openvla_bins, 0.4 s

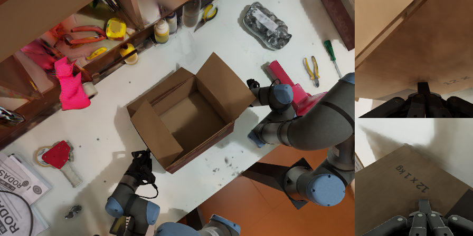R 183 -70 1255, -74 7 67, 48 75 46, 0. L -125 142 1236, 36 -64 68, 48 75 45, 0. Camera 1373, 0 -12 -99

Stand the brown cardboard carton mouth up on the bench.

129 133 138 146 114 131 1 128 133 138 146 116 129 0
